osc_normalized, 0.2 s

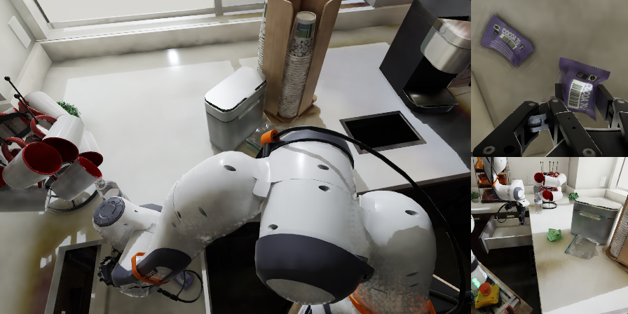R 541 216 -46, 3 2 -100, 82 57 4, 40. Camera 183 229 789, 36 -47 -81, -81 -59 -1

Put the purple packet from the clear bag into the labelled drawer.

[-0.001, -0.003, -0.223, 0.000, 0.000, 0.000, 0.09]
